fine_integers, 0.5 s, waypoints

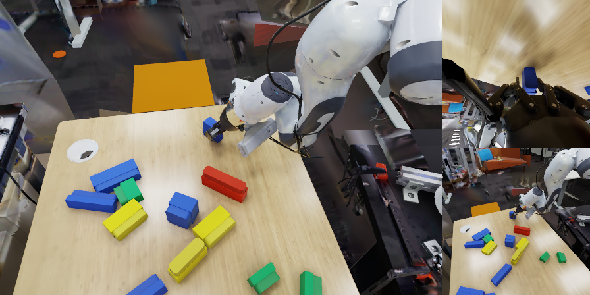R 596 -302 36, 41 -40 -82, 69 73 -1, 49. Camera 574 349 717, 0 -65 -76, -100 -1 1
59572,-30214,3625,9439,23757,-3091,4940

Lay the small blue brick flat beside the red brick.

59772,-30278,3398,9448,23810,-2917,37
